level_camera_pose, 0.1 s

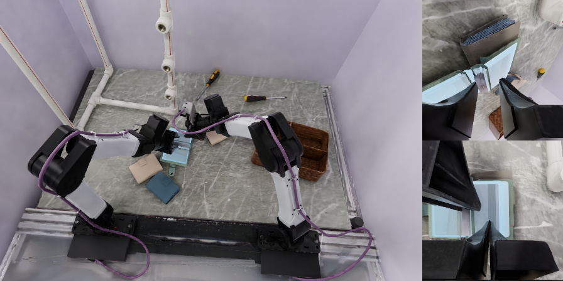R -81 861 551, -85 51 13, 15 1 99, 0. L -125 862 521, 16 79 59, 23 -61 76, 34. Camera 910, 2 85 52, 100 -2 0
R480715388415551513515501599000 L469715380516579559523439576034

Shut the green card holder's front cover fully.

L469715381516580558524440576034
